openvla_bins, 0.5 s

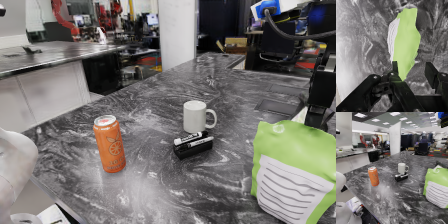R 246 1 331, 4 89 46, 63 -38 68, 44. Camera 402, -4 -89 -46

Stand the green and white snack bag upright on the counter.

129 145 138 128 129 129 126
